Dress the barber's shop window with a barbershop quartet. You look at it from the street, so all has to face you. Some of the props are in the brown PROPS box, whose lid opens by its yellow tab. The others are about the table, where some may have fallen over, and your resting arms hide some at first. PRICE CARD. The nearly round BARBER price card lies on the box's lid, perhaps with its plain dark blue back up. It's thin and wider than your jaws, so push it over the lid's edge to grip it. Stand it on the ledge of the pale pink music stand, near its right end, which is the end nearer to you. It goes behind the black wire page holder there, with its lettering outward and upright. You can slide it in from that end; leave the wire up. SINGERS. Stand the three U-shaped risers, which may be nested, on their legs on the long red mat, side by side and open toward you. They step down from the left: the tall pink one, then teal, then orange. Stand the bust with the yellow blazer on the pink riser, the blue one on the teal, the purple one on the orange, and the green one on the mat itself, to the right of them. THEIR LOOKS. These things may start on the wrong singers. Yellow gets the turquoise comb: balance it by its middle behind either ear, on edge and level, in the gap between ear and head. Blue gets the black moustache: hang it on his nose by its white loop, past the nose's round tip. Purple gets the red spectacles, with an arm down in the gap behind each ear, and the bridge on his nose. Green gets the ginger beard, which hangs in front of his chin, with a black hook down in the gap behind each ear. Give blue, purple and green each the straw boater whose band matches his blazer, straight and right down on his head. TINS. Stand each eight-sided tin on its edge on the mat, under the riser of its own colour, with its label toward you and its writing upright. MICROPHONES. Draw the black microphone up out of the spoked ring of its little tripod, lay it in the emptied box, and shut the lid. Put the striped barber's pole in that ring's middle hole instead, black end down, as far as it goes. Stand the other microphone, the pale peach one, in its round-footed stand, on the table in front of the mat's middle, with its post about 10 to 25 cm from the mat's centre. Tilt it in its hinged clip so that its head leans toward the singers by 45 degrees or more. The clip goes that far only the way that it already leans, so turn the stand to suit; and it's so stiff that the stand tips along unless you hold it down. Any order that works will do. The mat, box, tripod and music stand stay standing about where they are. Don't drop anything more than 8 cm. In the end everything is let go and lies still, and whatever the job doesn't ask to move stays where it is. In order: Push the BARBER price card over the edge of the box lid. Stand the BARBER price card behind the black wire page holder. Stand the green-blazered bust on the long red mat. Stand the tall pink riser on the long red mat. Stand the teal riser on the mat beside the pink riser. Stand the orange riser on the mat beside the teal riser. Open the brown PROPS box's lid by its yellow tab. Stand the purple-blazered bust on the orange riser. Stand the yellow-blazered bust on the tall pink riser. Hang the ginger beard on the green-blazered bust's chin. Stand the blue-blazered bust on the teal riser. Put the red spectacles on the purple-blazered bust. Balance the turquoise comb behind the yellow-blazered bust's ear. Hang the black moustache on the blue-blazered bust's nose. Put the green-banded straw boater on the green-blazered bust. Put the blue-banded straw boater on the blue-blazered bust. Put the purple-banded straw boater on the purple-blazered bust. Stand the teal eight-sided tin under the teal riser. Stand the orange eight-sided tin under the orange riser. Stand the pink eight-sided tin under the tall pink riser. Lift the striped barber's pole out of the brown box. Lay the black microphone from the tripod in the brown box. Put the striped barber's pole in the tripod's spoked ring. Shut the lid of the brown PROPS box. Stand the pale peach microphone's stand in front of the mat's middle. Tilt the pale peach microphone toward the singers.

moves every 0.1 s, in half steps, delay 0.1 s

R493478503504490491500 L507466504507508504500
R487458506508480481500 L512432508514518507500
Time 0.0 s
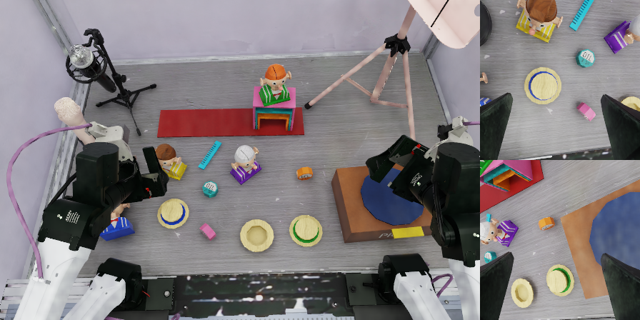C560 R571674349492554584586546479087 L441684351515563576597476501087

R482434509513470473500 L517392511524526514500
R483412515519466467500 L522358514533534515500
R487402515525466463500 L525348509539536517500
R487406513526466462500 L522354503538536518500
R483408510524466461500 L521366497534536521500
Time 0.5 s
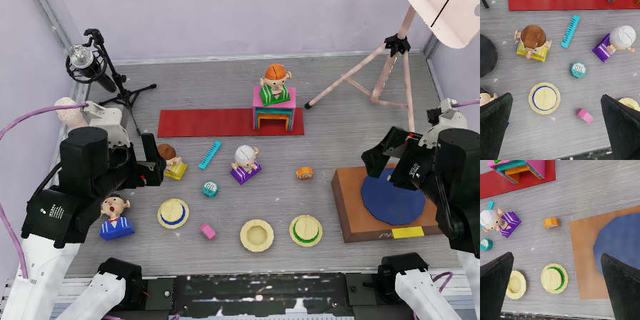C560 R567664351483551585594535498087 L444666354521554582598484486087

R483410510524466461500 L519372493533534519500
R485410512527468460500 L514392493529530517500
R487412513527470460500 L512412489526526515500
R493430507524476468500 L509444489517518511500
R498444506519484475500 L508462491512512508500
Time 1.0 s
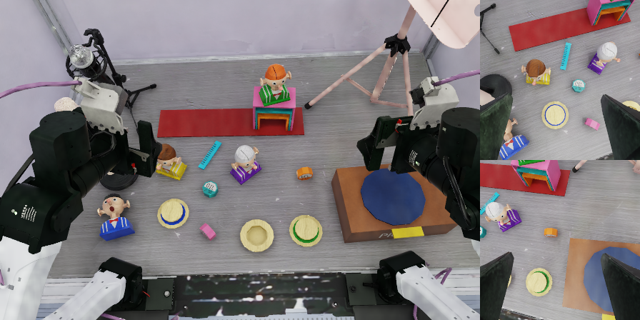C560 R561649353472544585596511526087 L446646354530542586595498468087

R503458502515490481500 L506474494508510503500
R502462501514492486500 L502478497506506502500
R499458502513492487500 L501476498507504500500
R501462503513496492500 L502474497507504500500
R502466504512498493500 L501474498508502498500
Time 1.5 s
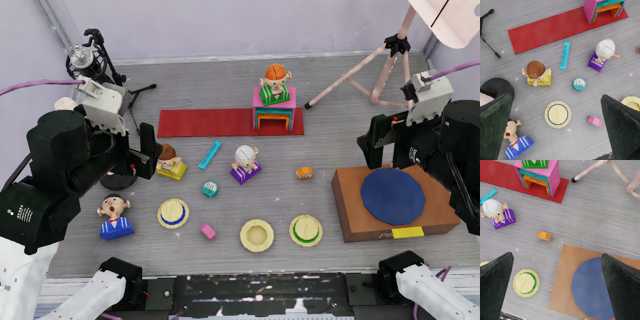C560 R560645353470542585595502533087 L447646353532542585593500464087

R505472503509500497500 L501482498506502499500
R506474502508502498500 L503492499
R504474501508502498500 L503496499
R504474501508502498500
R504476501507502500500
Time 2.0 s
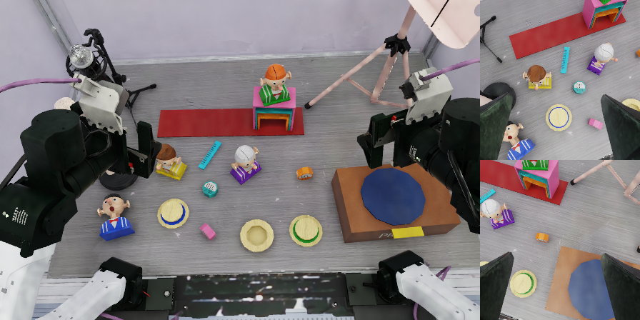C560 R560644353470542586594500533087 L447643353533540585593500464087

R503486502
R502496501
hold
hold
hold
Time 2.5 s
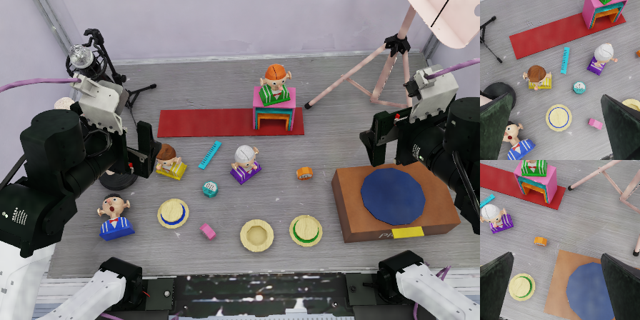C560 R561642353471539587595499532087 L447643353533540585593500464087

hold
R518520502489502498460 L518502524506508506460
R535542502477506494460 L538506547509516511460
R540552501471506493460 L548508558511520512460
R533562493466498494460 L557516569514524514482
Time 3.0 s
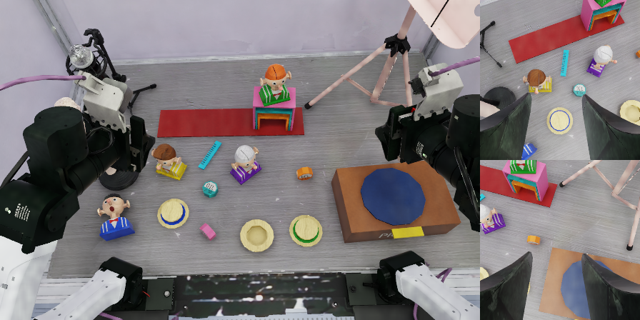C560 R566644355477543587597498526047 L449643355536539585592503460047

R527560489465492495460 L562524573516526516487
R526558486465492498471 L567524569518530517495
R527558485465492498492 L575522567522532517500
R526560483462492499500 L579522565522532517500
R525558481464492500500 L578526560523532516500
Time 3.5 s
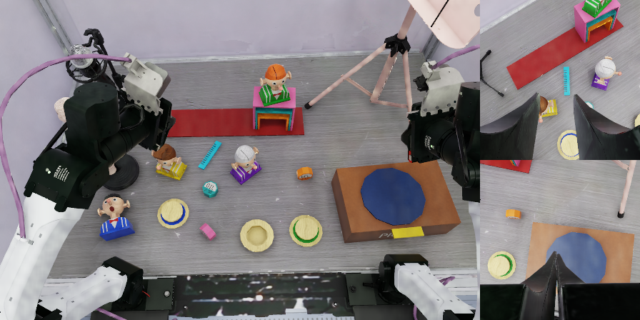C560 R576656356485564575598499520000 L462648370545538581583516446032

R527558482464494500500 L579526555526532515500
R529560481464494500500 L579526551527532513500
R528556483466496501500 L578528545526530515500
R529560481464496500500 L582532543526532515500
R529560481463498502500 L584536540529532514500
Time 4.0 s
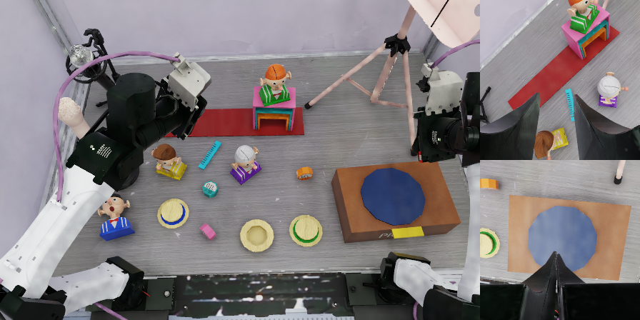C560 R584667357489579561598500518000 L474652379555534577571529436032

R529558481463498502500 L579536533527530513500
R535564480461500500500 L583540527527530513500
R538566480460502499500 L584538522530532513500
R536562478462502496500 L577536518528530512500
R540566476459504497500 L579544512528530512500
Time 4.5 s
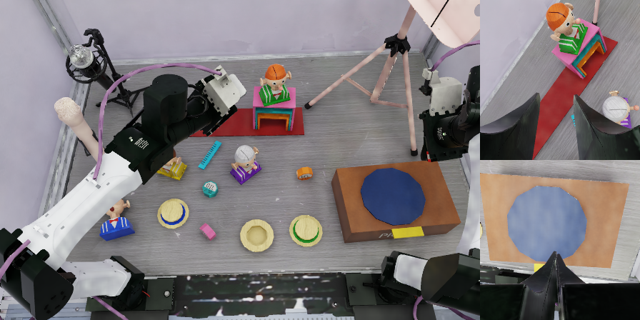C560 R593678358492590542599501515000 L490660385566529570554546430032

R542570473456504497500 L581546509531530511500
R539566471458506498500 L575544502529528510500
R542570470456506497500 L577548496530530508500
R541572467453506498500 L577546494532530510500
R537566467456506497500 L570540489532528507500
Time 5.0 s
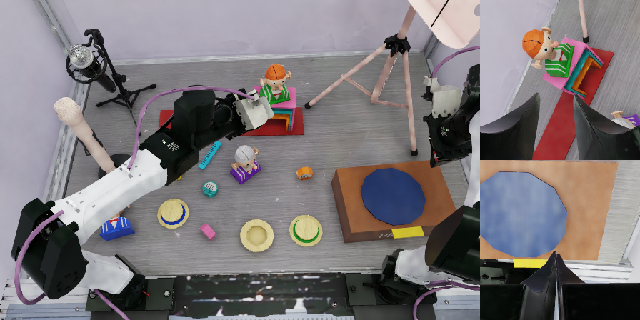C560 R602689359497597523599500511000 L504669387574525562539559430032

R534574467458506498500 L572546483532528507500
R529578467462506499500 L571550477533530508500
R523570470469504499500 L562544476530526506500
R514566476478504500500 L564548469532528507500
R503558481487502501500 L563548463534528506500
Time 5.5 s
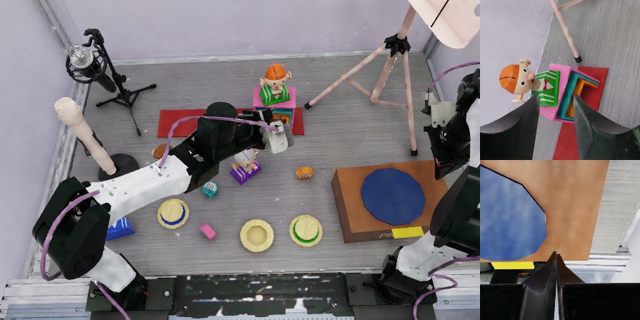C560 R608701357500600505600500508000 L516677385581520554526571435032

R498548482493500503500 L554540462531526504500
R495532482493500503500 L554548455533528505500
R495520482493500503500 L551548450535528505500
R495512482493502503500 L544540452532524502500
R493510478492502504500 L543546442534526503500
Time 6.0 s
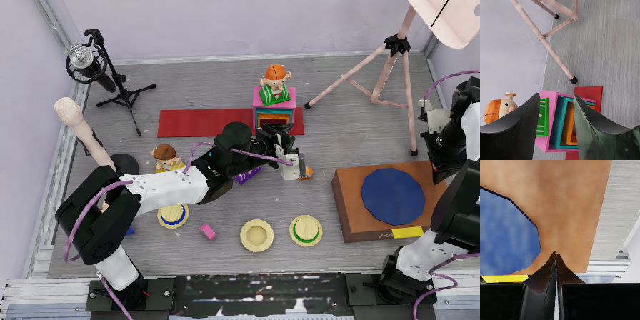C560 R610706357502600504600498509000 L528687378589515543512584446032

R491510477491502506500 L541544439538528501500
R490510476491502506500 L532534445533524501500
R490510476491502506500 L532542435533526501500
R491506482492500504500 L529538428536526500500
R492502487495500504500 L523530433533524498500
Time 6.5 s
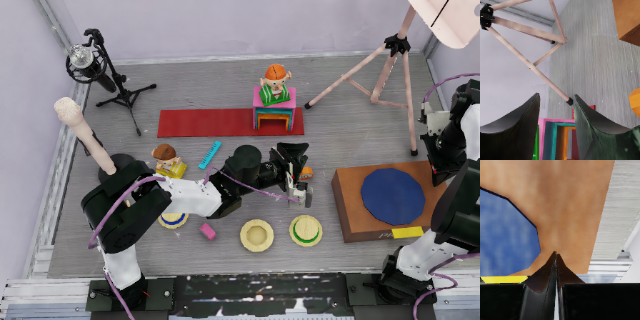C560 R609708355501600502600499508000 L535695369594510533503592461032

R494498491 L520538424534524499500
R494498494 L516536419537526496500
R498498496 L510528427534522496500
L505528424532522495500
L500516432531520494500
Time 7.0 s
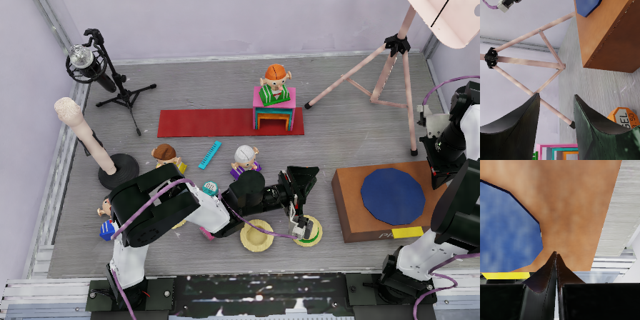C560 R609708354500600500600500508000 L540704357598507521498598478032

L497512436529518493500
L497514440525516495500
L492510454518512498500
L491508460516510498500
L487508465513510499500
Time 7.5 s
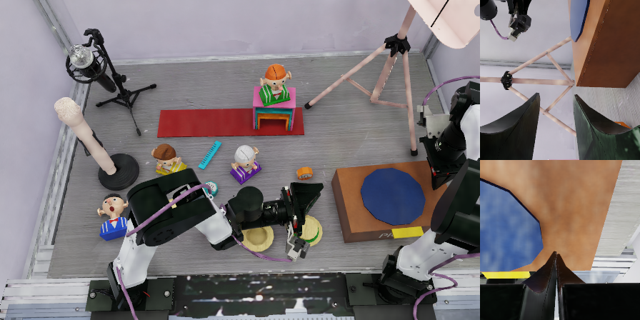C560 R609708354500600500600500508000 L541705349599501514500600492032

L488514463510510499500
L490520462509510501500
L488522463509510501500
L490518464509508501500
L489518466506508502500
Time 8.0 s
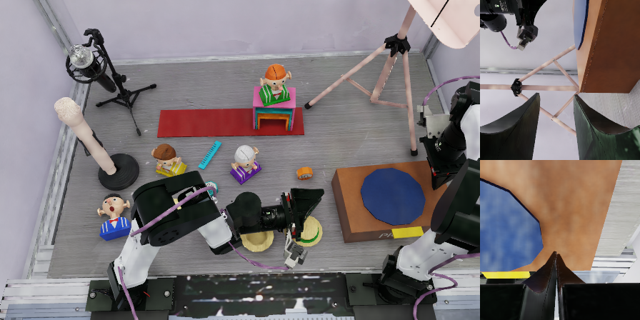C560 R609708354500600500600500508000 L541705346599499511501600498032

L488514471503506502500
L488514478503506502500
L488514482
L488516485
L488516485
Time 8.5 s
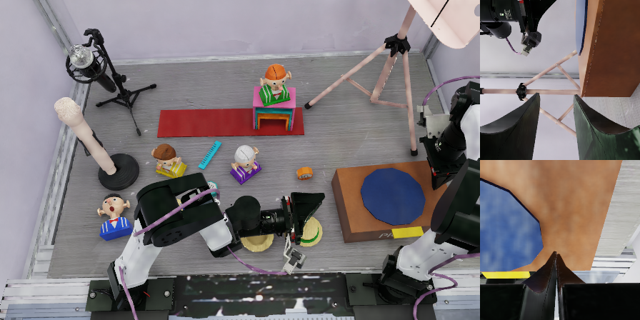C560 R609708354500600500600500508000 L541705344600498509502600501032

L487516487
L489516488
L494510491
L498504496
hold
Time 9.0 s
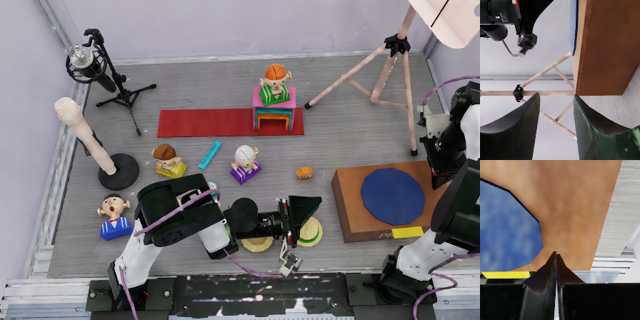C560 R609708354500600500600500508000 L539707342600500507500600501032

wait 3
R494508508
R490518515
R492528516
R492536512
R494540506
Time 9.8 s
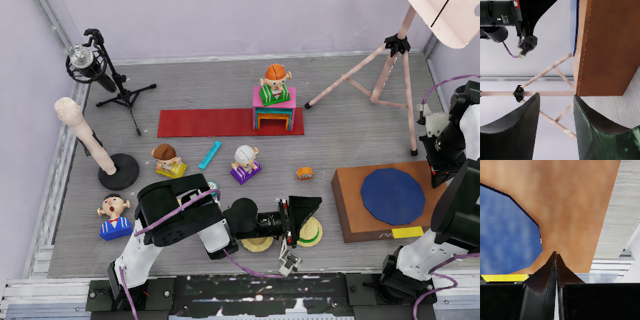C560 R609709356501600502600499509000 L539707342600500507500600501032

R492538502
R493532503
R493528503
R480528501
R467528499
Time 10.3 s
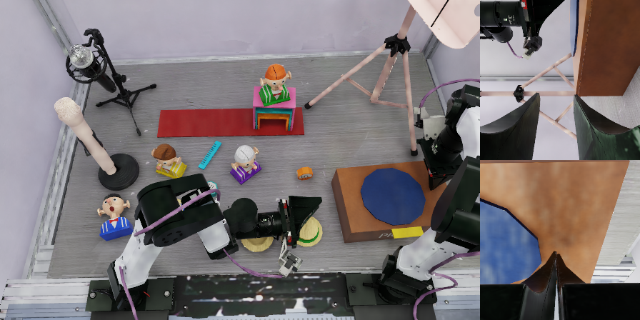C560 R609712356501600502600499509000 L539707342600500507500600501032

R456528497
R453520498
R455516499
R452514497
R448514494501506503500
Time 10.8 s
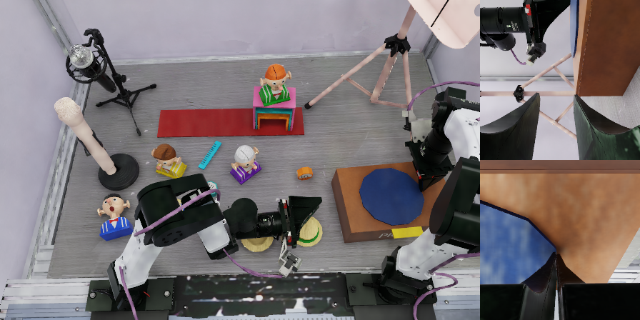C560 R602714356502600500599498511000 L539707342600500507500600501032

R444514494499506504500
R442514493498506506500
R442512493498506506500
R441512492498506506500
R440512489497508508500
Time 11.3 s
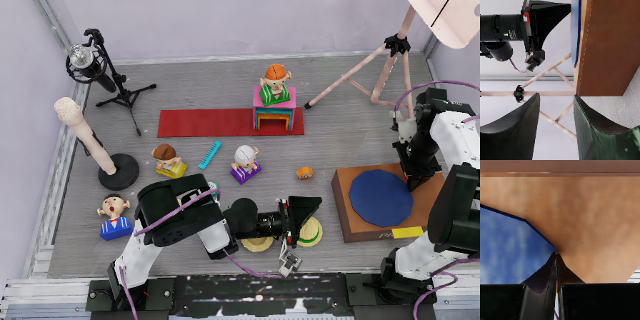C560 R596714356503600501599497511000 L539707342600500507500600501032

R443512488497508508500
R447510489497508508500
R455512489497506508500
R463512487497506508500
R467512488496506507500
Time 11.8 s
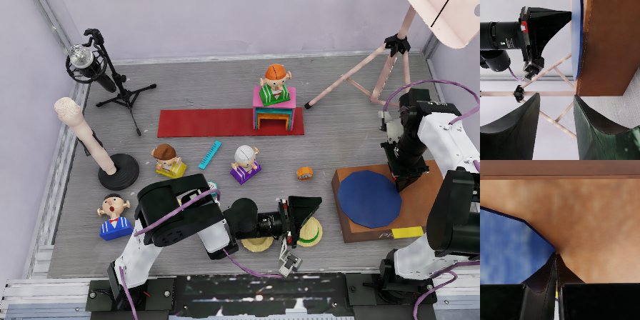C560 R589714356503600501599497511000 L539707342600500507500600501032

R466512487497506505500
R462512489497504505500
R460512488497504505500
R467510488496506507500
R476510489496506507500
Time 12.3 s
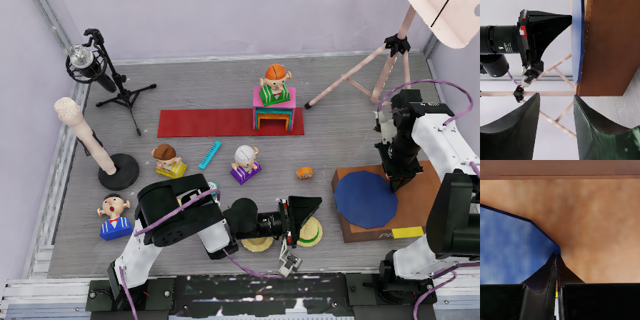C560 R585714356503600501599497511000 L539707342600500507500600501032

R482510488496506507500
R482510488496504507500
R483512489497504505500
R500500500500500500500
hold
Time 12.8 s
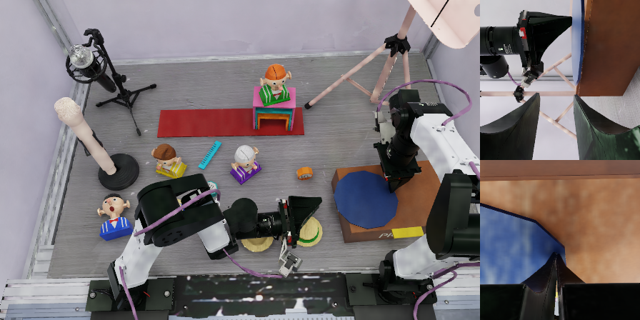C560 R585714356502600502600498509000 L539707342600500507500600501032

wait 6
L516510508
L532522514
L547528520
L555520522
L545504518
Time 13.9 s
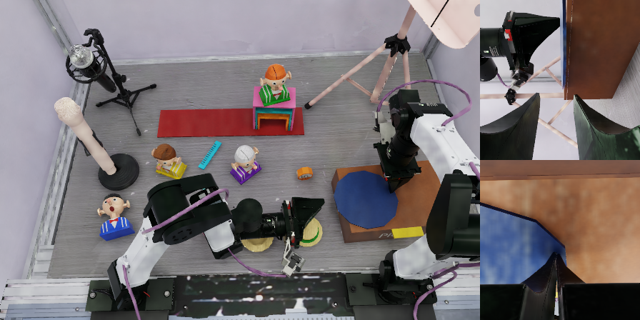C560 R585714356502600502600498509000 L544713344600502507498600500032

L540496512
L538494508
L536494507
L533494508
L529496507
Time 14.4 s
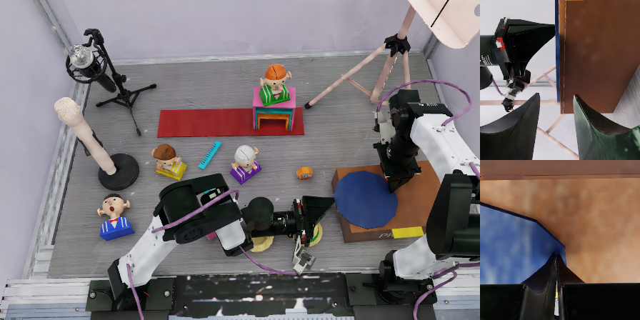C560 R585714356502600502600498510000 L549714344600501506499600501032

L528496509
L529496507
L528496509
L523494508
L518492509
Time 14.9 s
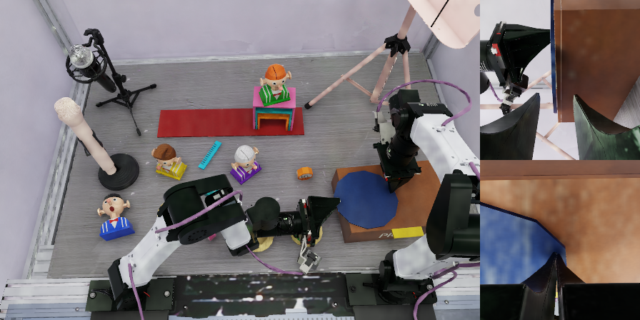C560 R585714356502600502600498510000 L552715344600501506499600500032

L513492509
L512490508
L512488508
L512488508
L510490507
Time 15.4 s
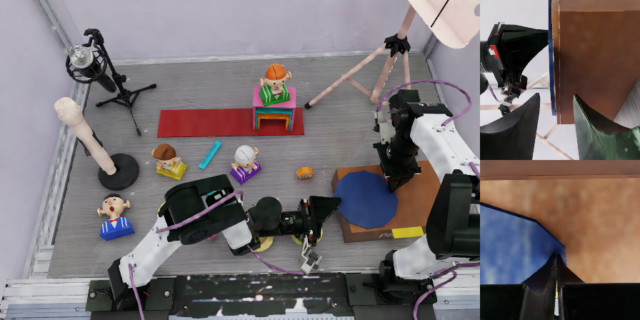C560 R585714356502600501600498510000 L553714345600501506499600501032

L507496504
hold
hold
hold
hold
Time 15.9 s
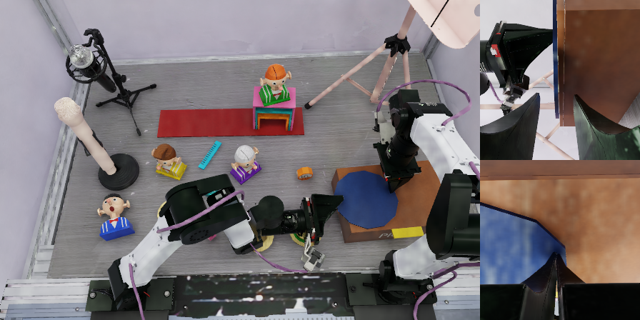C560 R585714356502600501600498510000 L554714346600500507500600501032

hold
hold
R500500500500500500532 L500498500498500499468
R500500500500500500532 L500498500498500499468
R500500500500500500527 L500498500500500500479
R497502498
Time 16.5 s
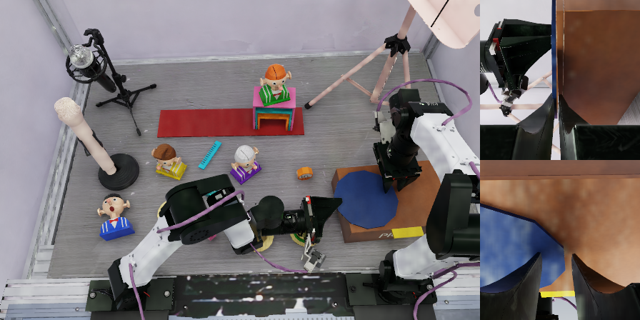C560 R585714356503600501599497510031 L554714346600500507500600501003

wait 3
R503480499
R508460498
R508430498505500503500
R508406496509498504500
R506408492511496502500
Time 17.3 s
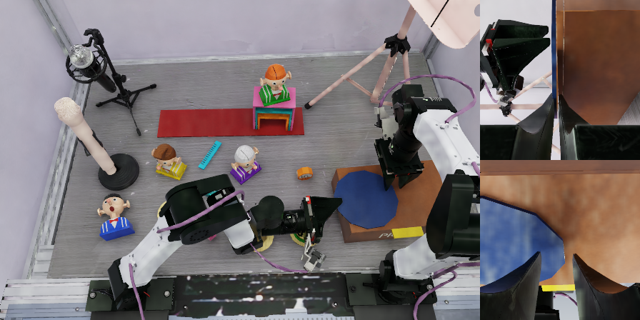C560 R586710357501600502600499509031 L554714346600500507500600501003

R490414483522488507500
R475422481531482511500
R466430479538480516500
R461434483544478517500
R460444485544478517500 L493484503
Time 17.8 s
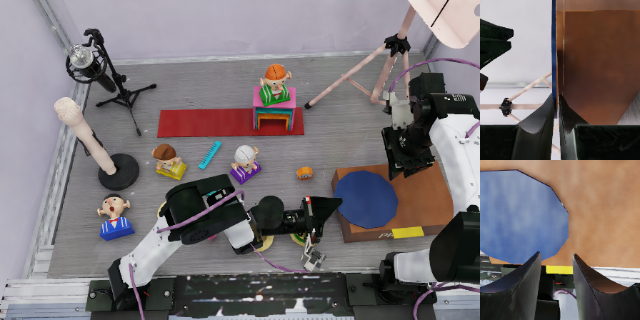C560 R582693356494597523599503515031 L554714346600500507500600501003

R457452488544476517500 L486470507
R457452495547476517500 L469450510492498497497
R457450503550476519500 L451432515484496494497
R457448507553476518500 L436430520471492490497
R456448509553476518500 L428440531457490488497
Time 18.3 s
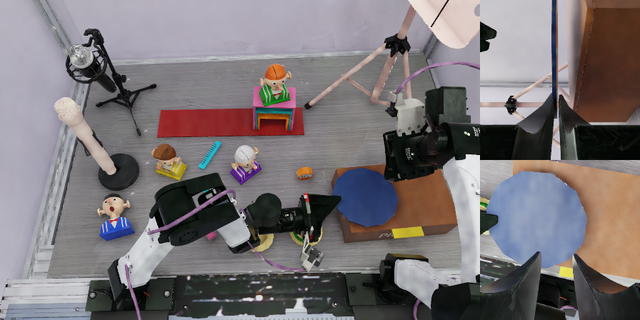C560 R576685352481588544596508526031 L551708345600499507501600498003

R454446510553476518500 L423454535448490487497
R455444513554476517500 L422464534443490488497
R455442513555476518500 L422466530441490487497
R457440514555476518500 L423462528442492485497
R457436514555476518500 L423464528441492484497
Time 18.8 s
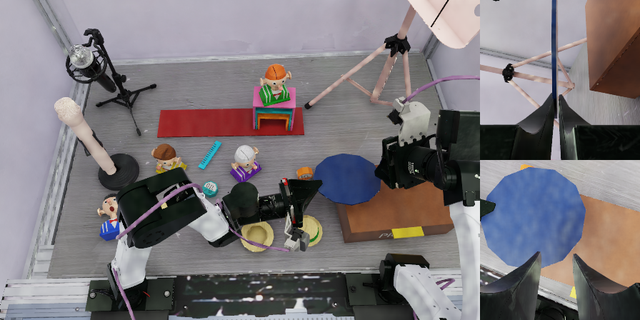C560 R568675350464567565591509541031 L538696352598493516512595471003

R457432514558476517500 L425468529440492486497
R455430513558476517500 L424472526438492488497
R456430512558478517500 L427474523438494488497
R457432510554480517500 L426480520438494488497
R460434509551480517500 L426486520437496489497
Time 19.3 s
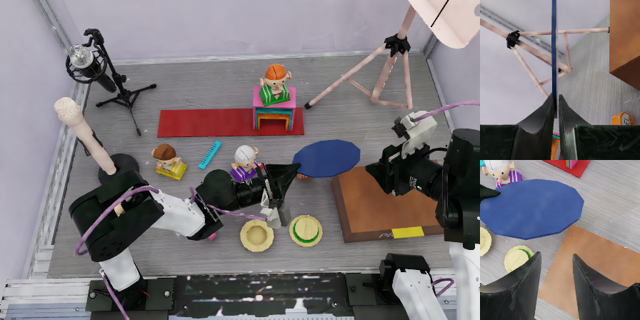C560 R561666349450542576585503553031 L525684358595487527526581447003

R472448510537486513500 L427492519436496491497
R481460511526490508500 L428494517436498491497
R491470511517494504500 L430494515435498490497
R493478510512496503500 L432502515433498492497
R494482508511498502500 L433506513433498492497
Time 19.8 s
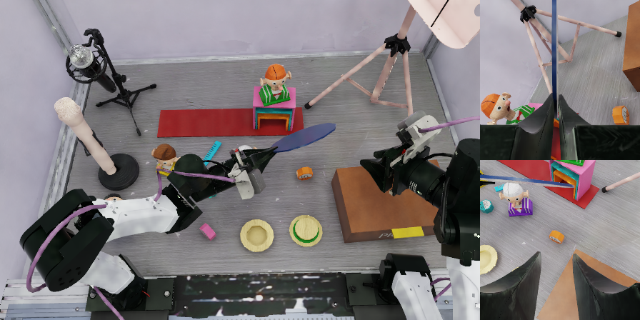C560 R558662349445530578581501558031 L511674364592486537537559428003

R497484508511498502500 L435504514433498492497
R498488506509500501500 L435498514433498492497
R498492503507500500500 L439492515436498488497
R499496502 L460490509451500491497
L468490505456502490497
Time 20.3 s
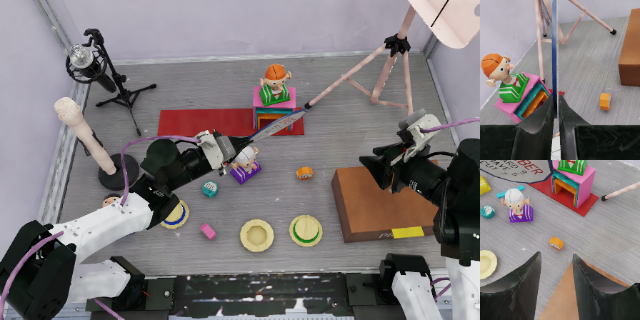C560 R557659350443525578581499559031 L498670368589492546546531417003

R503502502 L473496504460502492497
R504504501 L469492506464502493497
R504504501 L471484507470500492497
R504504501 L482486502478502493497
R504504501 L486490500480502494497
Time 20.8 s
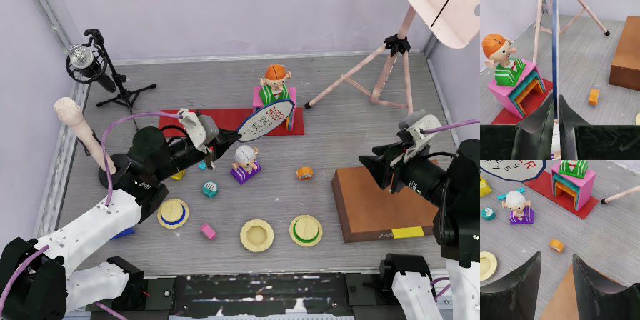C560 R557659350443525579581498559031 L493668370587497548548513413003

R503504499 L487492501482502495497
L483488503483502496497
L482482505484502494497
L483482503486502493497
L486484503487502494497
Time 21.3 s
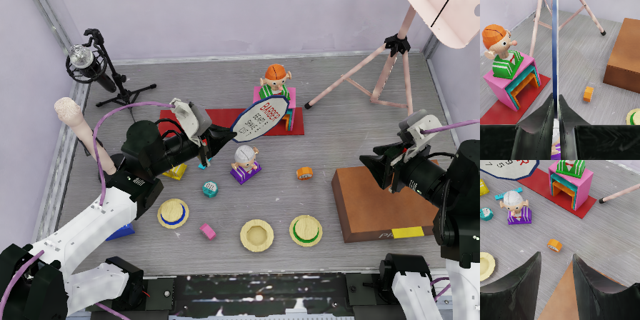C560 R557659350444525579581498558031 L491667371587500549549505413003

L491488499491502496497
L494490498493502496497
L497490498
L496490499
L497492501
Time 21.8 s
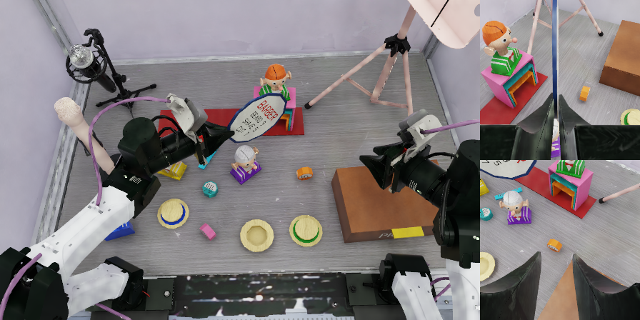C560 R557659350444525579581498558031 L490667371587501549549501413003

L497492501
L497492501
L497492501
L500494500
L500496500
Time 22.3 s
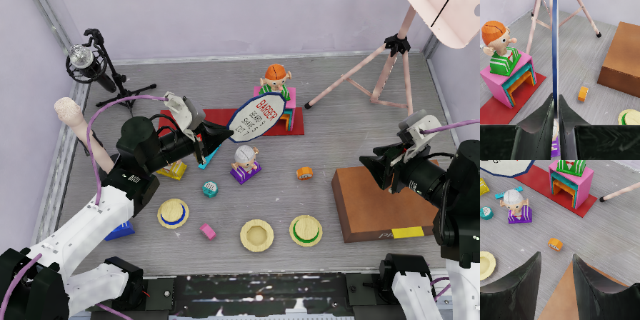C560 R557660350444526579581498558031 L489666371587500549549500413003

hold
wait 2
L503490502493500496497
L507480504485500490497
L510472507478500486497
L511476509472500484497
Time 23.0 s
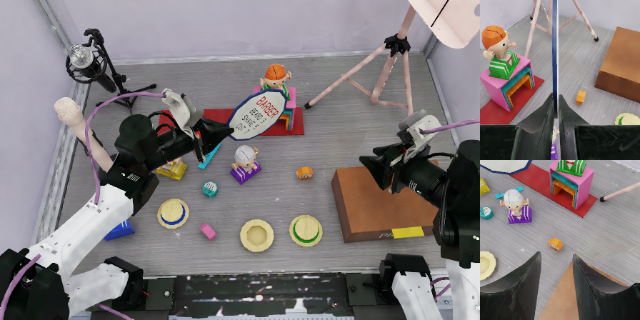C560 R557660350444526579581498558031 L490663371587498549548497413003

R494482506494500513500 L514482512463502480497
R486466510488500525500 L517484514454502479497
R478446514482502538500 L518476517449502475497
R473426518479500546500 L519470515447502474497
R471408519481500550500 L517468514448504473497
